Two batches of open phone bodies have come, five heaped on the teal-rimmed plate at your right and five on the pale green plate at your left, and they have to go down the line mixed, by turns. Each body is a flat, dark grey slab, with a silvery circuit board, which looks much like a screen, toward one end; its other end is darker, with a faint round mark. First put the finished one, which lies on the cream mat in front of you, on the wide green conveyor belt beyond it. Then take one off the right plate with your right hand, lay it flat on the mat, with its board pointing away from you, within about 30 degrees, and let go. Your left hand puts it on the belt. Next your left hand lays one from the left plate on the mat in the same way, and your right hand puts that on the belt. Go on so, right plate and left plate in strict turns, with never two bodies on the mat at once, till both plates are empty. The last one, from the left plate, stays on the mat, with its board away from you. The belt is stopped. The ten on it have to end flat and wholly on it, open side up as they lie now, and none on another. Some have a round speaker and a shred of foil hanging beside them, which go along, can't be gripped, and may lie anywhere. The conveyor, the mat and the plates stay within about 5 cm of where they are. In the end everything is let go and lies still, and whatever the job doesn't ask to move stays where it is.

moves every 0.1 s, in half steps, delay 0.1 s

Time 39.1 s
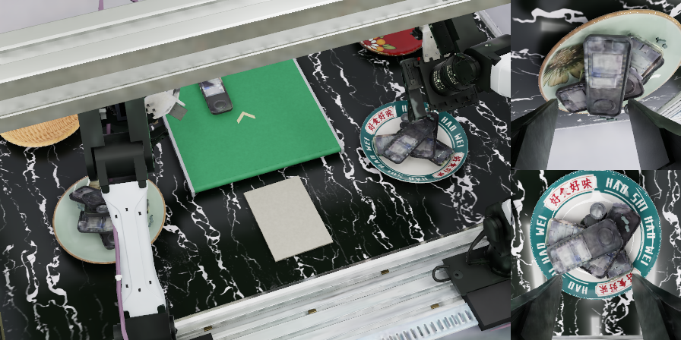C553 R575774485483583553595500532064 L437788463507597475559476423068

L499496470487500496500
L500496473487500496500
L501498476488500496500
L502498483490500497500
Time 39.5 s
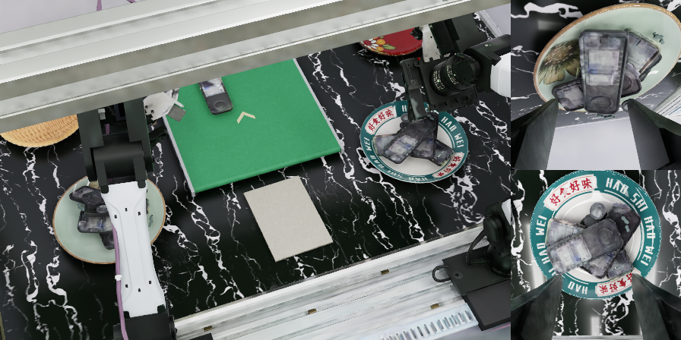C553 R575774485483583553595500532064 L436788461508596472559472424068

L503500490
L503502495
hold
L503498504
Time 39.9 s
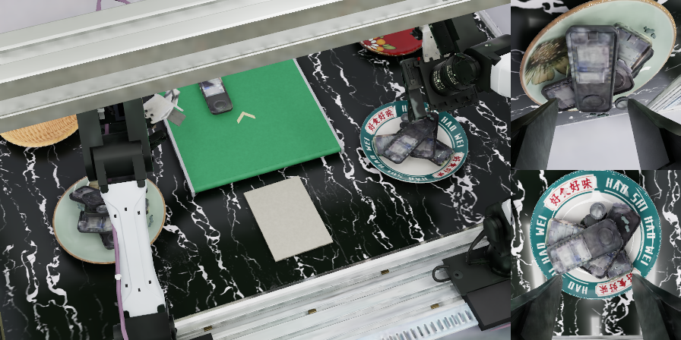C553 R575774485483583553595500532064 L436788459509594468558469425068

L502498505
L502498505
L500498504
L500498504
L500498504
L502498505
L500498504
L499506497496504509500
L496516491488508519500
L494524486484510523500
L493534479481512524500
L496536478484508519500
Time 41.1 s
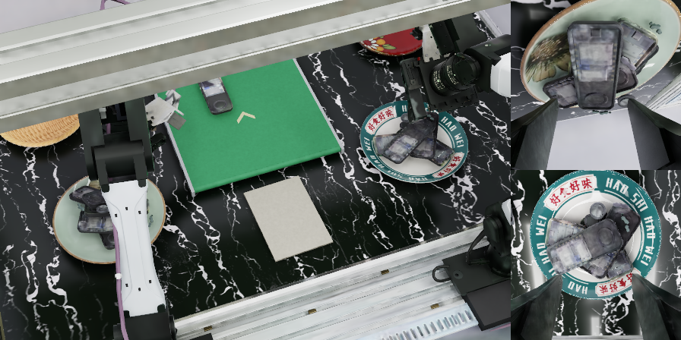C553 R575774485483583553595500532064 L435790457501593463557469424068

L495534479488504514500
L494528490496500512500
L495526493498500508500
L496524494501500507500
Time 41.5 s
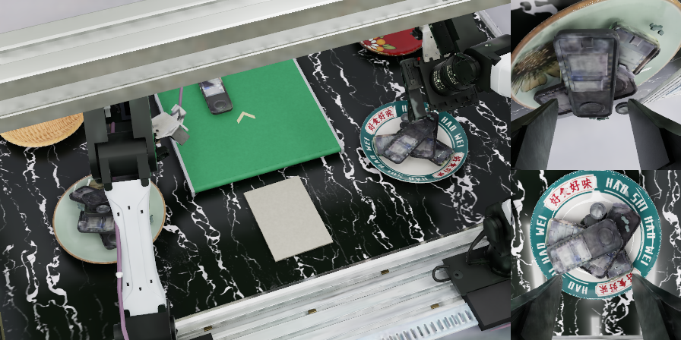C553 R575774485483583553595500532064 L435793455498591459557467424068

L498522495501500507500
L497516496501500507500
L498508499501500507500
L499504502502498505500
